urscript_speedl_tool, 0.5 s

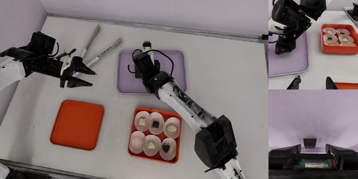R 41 734 412, -4 68 74, -100 -1 -5, 51. L -163 589 273, 91 39 -13, -14 0 -99, 35. Camera 758, -1 93 37, 100 1 0

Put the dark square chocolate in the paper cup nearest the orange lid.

speedl(in_tool([0.001, -0.001, 0.000, -0.01, 0.00, -0.01]), a=5) # right
rq_move(114) # right
speedl(in_tool([0.000, 0.000, 0.000, 0.00, 0.00, 0.00]), a=5) # left
rq_move(157) # left
